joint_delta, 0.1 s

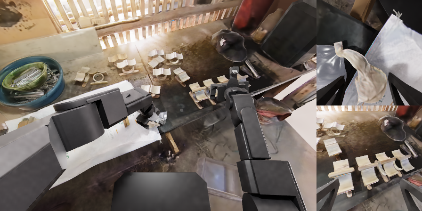R joints -7 8 -1 -87 1 1 35, 614 -276 224, 85 -10 -52, -2 -99 16, 99. L joints 43 -4 -77 36 -35 -58 10, 513 57 27, -12 -17 -98, -81 59 0, 66. Torso joints 60. Base. Camera 218 24 726, 50 -1 -87, 0 -100 1

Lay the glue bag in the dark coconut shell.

L501505496488496505510501 B500500500
